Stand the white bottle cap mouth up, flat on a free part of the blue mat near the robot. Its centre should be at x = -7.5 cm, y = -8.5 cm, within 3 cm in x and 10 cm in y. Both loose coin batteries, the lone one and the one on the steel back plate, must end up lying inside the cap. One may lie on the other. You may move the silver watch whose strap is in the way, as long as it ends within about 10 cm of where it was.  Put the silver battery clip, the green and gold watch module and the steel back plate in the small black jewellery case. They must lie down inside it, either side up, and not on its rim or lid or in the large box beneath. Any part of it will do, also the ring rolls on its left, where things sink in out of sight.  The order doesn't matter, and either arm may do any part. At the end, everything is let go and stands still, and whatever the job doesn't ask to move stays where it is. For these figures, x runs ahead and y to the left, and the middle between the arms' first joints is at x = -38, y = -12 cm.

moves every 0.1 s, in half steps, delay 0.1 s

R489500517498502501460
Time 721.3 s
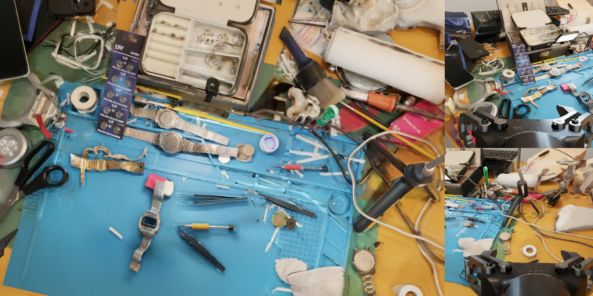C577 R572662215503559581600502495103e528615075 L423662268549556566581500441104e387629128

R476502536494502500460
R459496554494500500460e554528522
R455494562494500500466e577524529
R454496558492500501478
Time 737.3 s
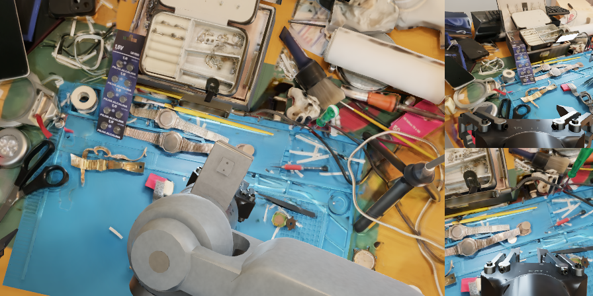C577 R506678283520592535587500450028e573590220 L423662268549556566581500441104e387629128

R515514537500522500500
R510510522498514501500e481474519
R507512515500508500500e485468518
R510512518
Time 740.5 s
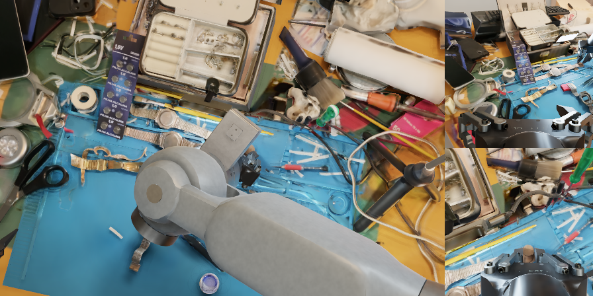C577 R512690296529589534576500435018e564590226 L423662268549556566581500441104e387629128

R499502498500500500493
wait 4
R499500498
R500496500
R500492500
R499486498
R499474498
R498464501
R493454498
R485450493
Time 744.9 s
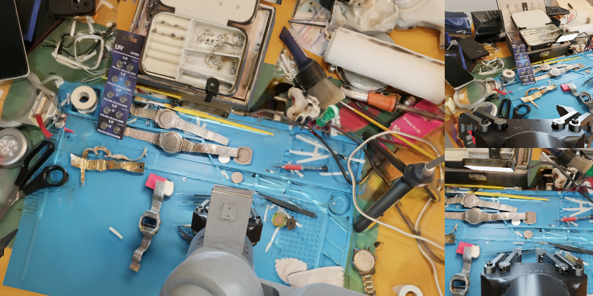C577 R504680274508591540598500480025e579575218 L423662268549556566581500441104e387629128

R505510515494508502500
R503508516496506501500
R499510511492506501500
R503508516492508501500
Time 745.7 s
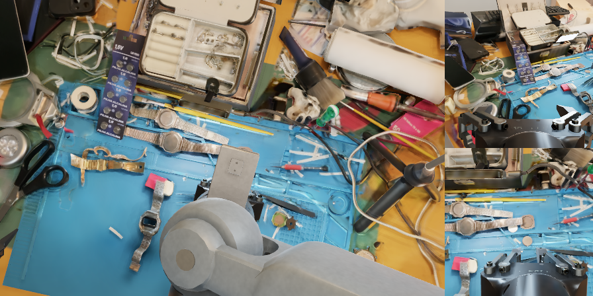C577 R506683279510594532596500472025e576578220 L423662268549556566581500441104e387629128

R501508508494504502500
R504504505
hold
hold
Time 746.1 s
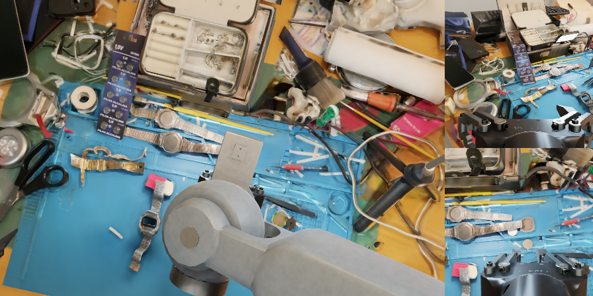C577 R506683281509595529595500469025e576581220 L423662268549556566581500441104e387629128

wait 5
R503516508
R503528514
R504532511
R504528505e497530497
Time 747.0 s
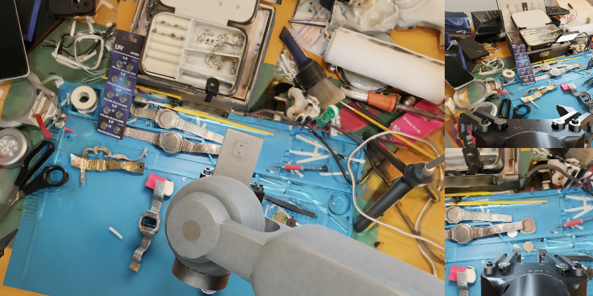C577 R506688282509595529595500469025e575583220 L423662268549556566581500441104e387629128

R503520503e499530496
R500516500
R503510503
R500510500
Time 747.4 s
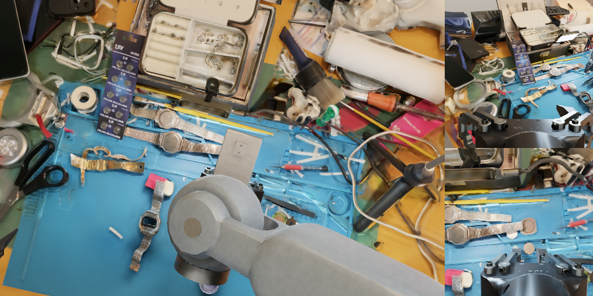C577 R506690283509595529595500469025e575586220 L423662268549556566581500441104e387629128

R499508498
R501506497
R499506496500500500486
R499506496500500500486
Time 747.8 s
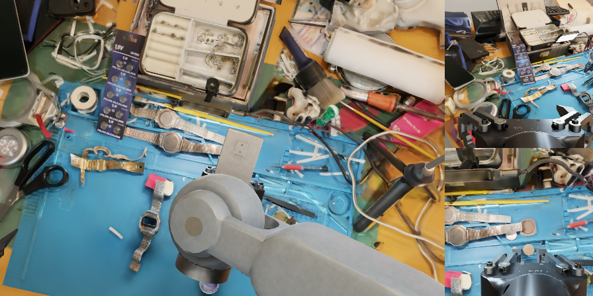C577 R506691284509595529595500469021e574587220 L423662268549556566581500441104e387629128

R502504495499500498490
R503504497499500498494
R503504497499500498494
R503504497500500500494
R503504497500500500504
R501504496
R501504496
R501504497
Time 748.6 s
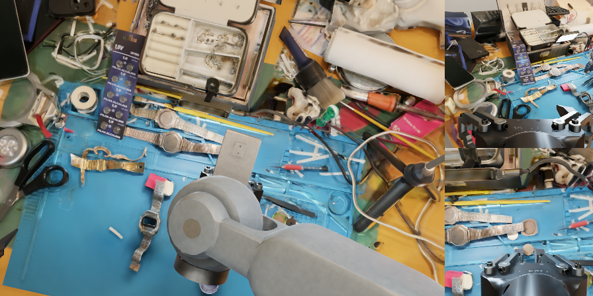C577 R506691284509595530595500469018e574587220 L423662268549556566581500441104e387629128

R503500497
R501498496
R501494497
R501488497
R501478496
R499470496
R495460498e509494495
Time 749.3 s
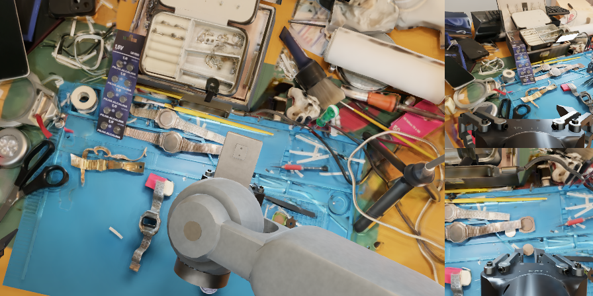C577 R507689281510595528595499469018e575586220 L423662268549556566581500441104e387629128

R493452498e509490495
R491466499
R495482504
R498490507
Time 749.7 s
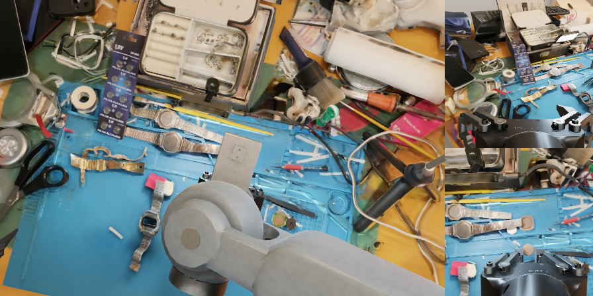C577 R506684280510595528595499470018e576585219 L423662268549556566581500441104e387629128

R498490507
R498490507
R498490507
R500494506
R499496504
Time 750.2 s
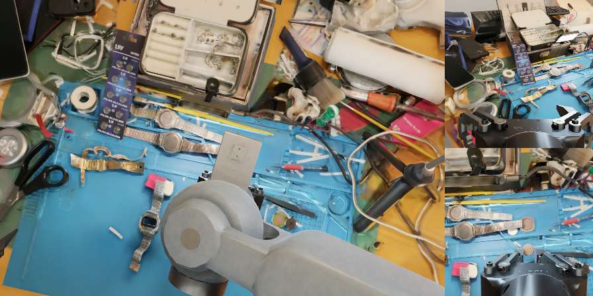C577 R506683281510595529595500470018e576584219 L423662268549556566581500441104e387629128

hold
hold
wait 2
R499496490500494500500
R495492479500488500500
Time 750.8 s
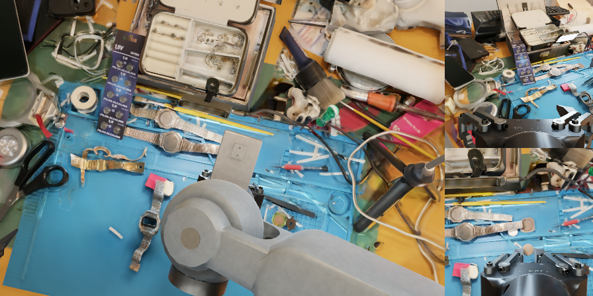C577 R506682280509595529596500470018e577584218 L423662268549556566581500441104e387629128

R491488461500478500500
R486488448498470501500
R485488437497466499500
R484490434500466500500
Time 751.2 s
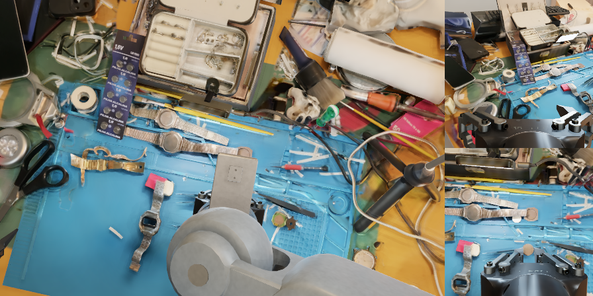C577 R504680273505595530599500486018e581581216 L423662268549556566581500441104e387629128

R481496426500464500500
R482500422500464500500
R485500450498480501500
R489506449497482499500
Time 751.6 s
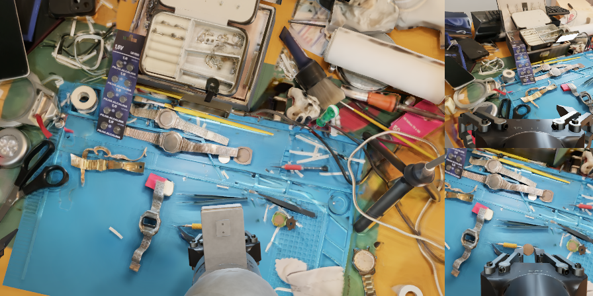C577 R501679260497595531600500509018e586579211 L423662268549556566581500441104e387629128

R486508439500474500500
R486510441498478501500e516514480
R489512449498482501500e513520483
R488514453498482501500
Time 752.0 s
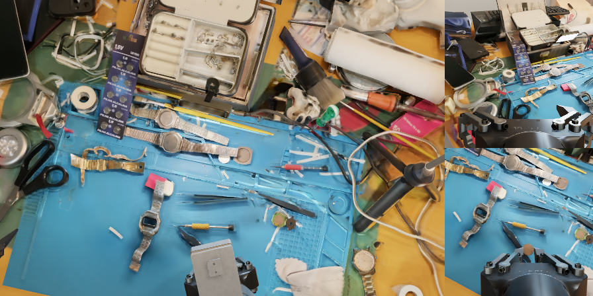C577 R498680250493595531597499524018e589580208 L423662268549556566581500441104e387629128

R490514453498484501500
R491512461498486501500
R494510470497490499500
R496514482
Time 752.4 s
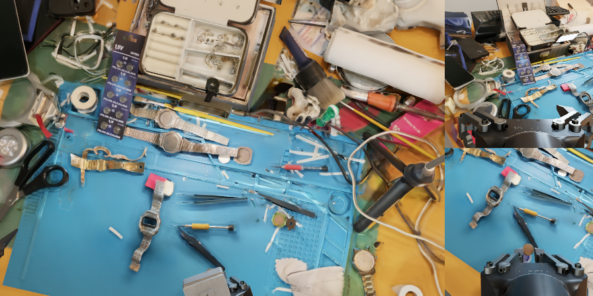C577 R497682243490595529594500533018e590581206 L423662268549556566581500441104e387629128

R498518488
R498518488498498501500
R499516492
R499516492500496500500
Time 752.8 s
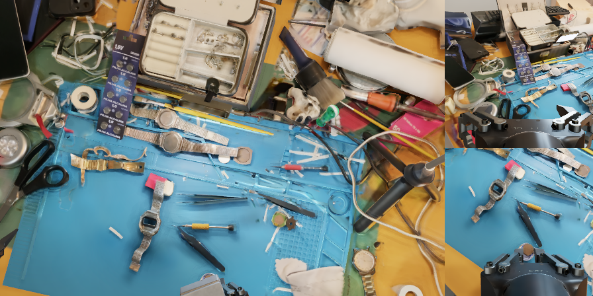C577 R496684241490595529594500534018e590583207 L423662268549556566581500441104e387629128

R499518492
R499516492
R500510494
R501506496
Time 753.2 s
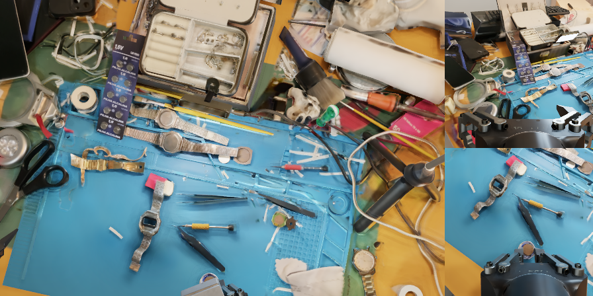C577 R496687240490595529594499535018e589584206 L423662268549556566581500441104e387629128

R499504496
R499504496
R499504496
R499504496
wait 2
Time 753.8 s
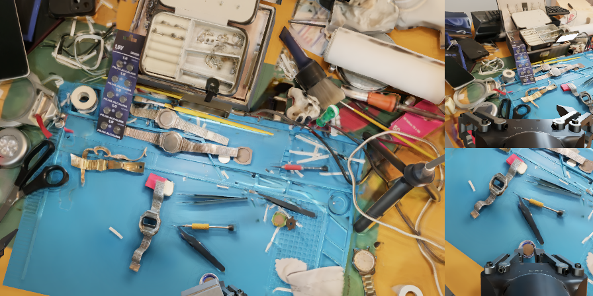C577 R496687240490595529593499536018e589584206 L423662268549556566581500441104e387629128

hold
R500500500500500500514
R500500500500500500510
R500500500500500500507
hold
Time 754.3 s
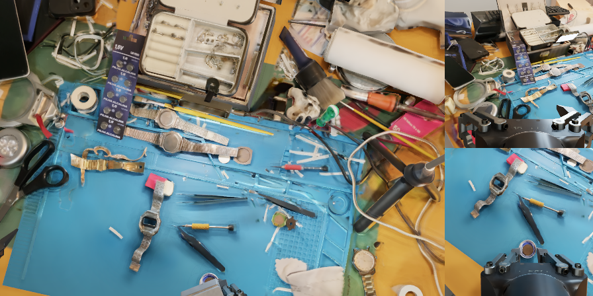C577 R496687240490595529593500536027e589584206 L423662268549556566581500441104e387629128

hold
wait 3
R502478506
R505458513500502500500
R511454545504510501507
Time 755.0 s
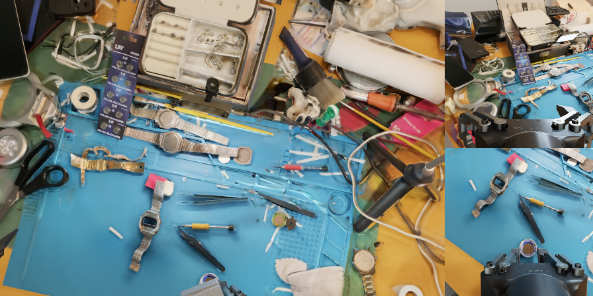C577 R496684241490595528594500535027e590583206 L423662268549556566581500441104e387629128

R517466564506516500507
R523472573506518500505
R514482546504510501500
R512490549506514500500
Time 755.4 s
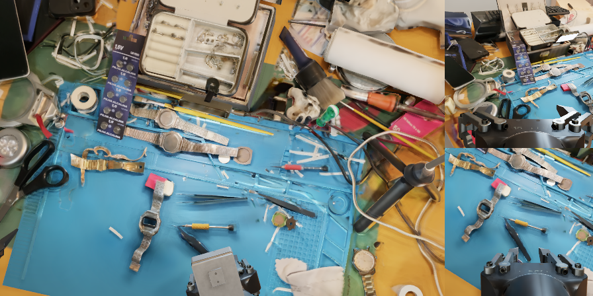C577 R500678252492594532597499526034e590580207 L423662268549556566581500441104e387629128

R516494560506522500500
R519494569508524499500e493524504
R520496571509524501500e491530505
R518500570507526502500
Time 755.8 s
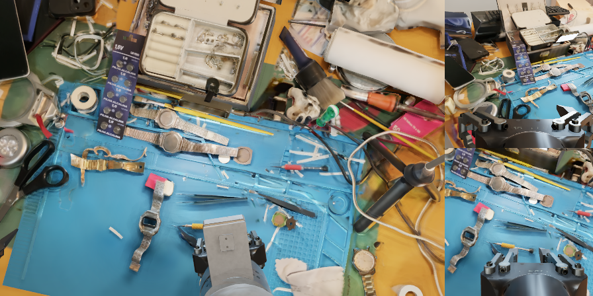C577 R503678264497593538599499510034e588582209 L423662268549556566581500441104e387629128

R519498563506524500500
R516504558506522500500
R516510554506520500500
R514510548506518500500
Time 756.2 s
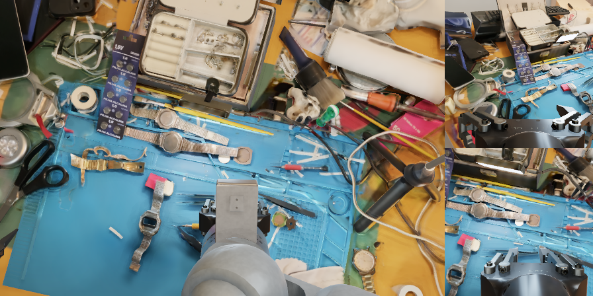C577 R506678276503591542600499496034e585585211 L423662268549556566581500441104e387629128

R514506540504514501500
R506502525503508501500
R505506520
R501512515
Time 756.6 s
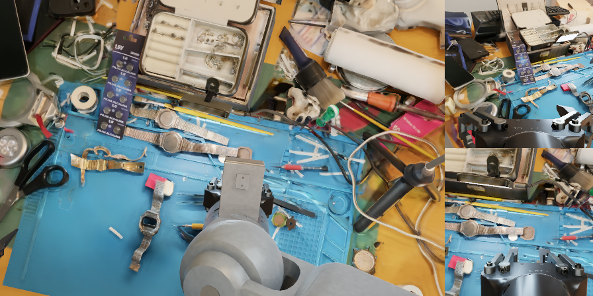C577 R508680282506590544599499487034e583587213 L423662268549556566581500441104e387629128

R504514511500502500500
R503514509
R503512508500502500500
R503510508
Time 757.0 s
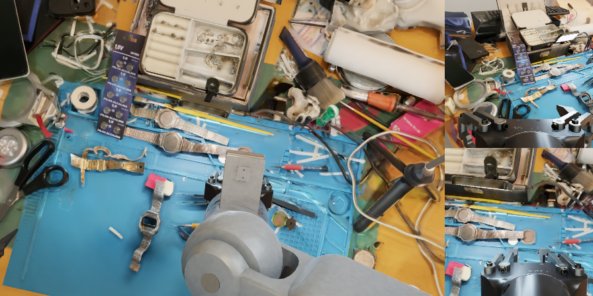C577 R508682285506589544599500486034e582588213 L423662268549556566581500441104e387629128

R503510508
R503510508
R501506504
hold
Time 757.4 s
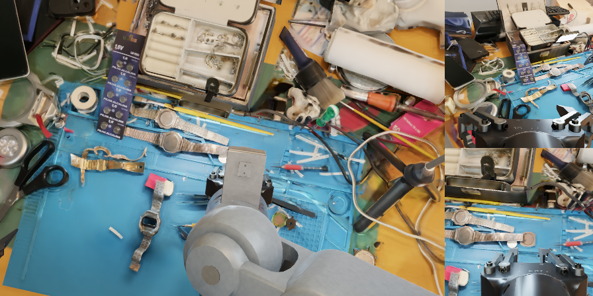C577 R508684286506589544599500486034e581589214 L423662268549556566581500441104e387629128

hold
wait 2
R503512508
R504526518
R505528515
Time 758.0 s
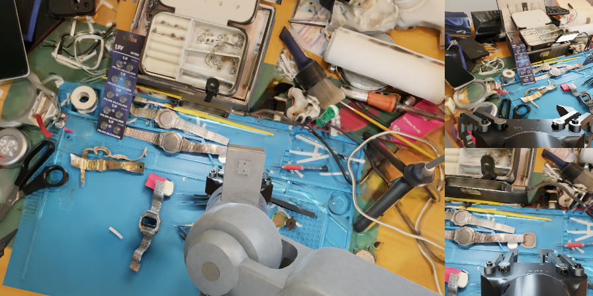C577 R508686288506589544599500486034e581590214 L423662268549556566581500441104e387629128

R504524511
R503518508
R502514506
R501510504
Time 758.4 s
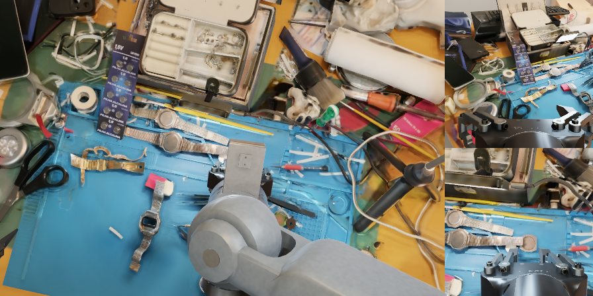C577 R509690290506589544599500486034e579592215 L423662268549556566581500441104e387629128

R501506502
R500504500
R502504499
R501504497500502500486
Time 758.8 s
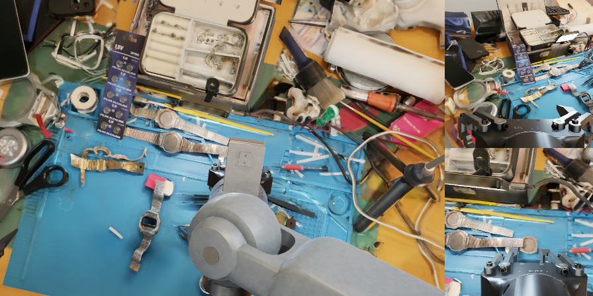C577 R509691291506589545599500486034e579592215 L423662268549556566581500441104e387629128

R501504497500502500486
R501504497500502500491
R501504497500500500493
R503504497499500498493
